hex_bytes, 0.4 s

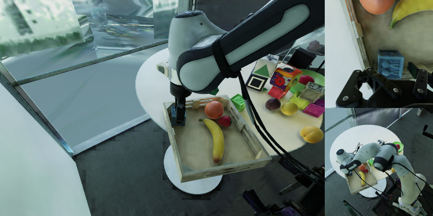R 64 456 403, 1 100 -3, -5 -3 -100, 79. Camera 503, 0 72 69, 100 0 0

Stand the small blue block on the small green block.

7FB7FD7FE7F88017FE233
